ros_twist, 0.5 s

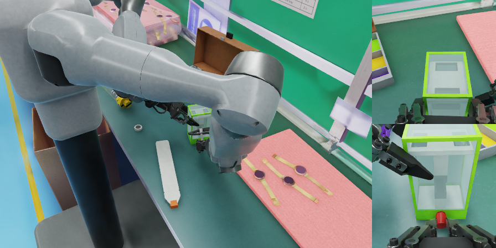R 385 -119 18, 21 74 -64, 96 -28 0, 15. L 380 -71 94, 71 -22 -67, -28 -96 1, 58. Camera -64 -776 793, 38 65 -66, 87 -50 0

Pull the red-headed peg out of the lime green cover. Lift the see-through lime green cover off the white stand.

right_twist: {linear: {x: -0.022, y: -0.075, z: 0.000}, angular: {x: 0.00, y: 0.00, z: 0.00}}
right_gripper: {position: 0.005}
left_twist: {linear: {x: -0.001, y: 0.000, z: 0.000}, angular: {x: 0.00, y: 0.00, z: 0.00}}
left_gripper: {position: 0.043}
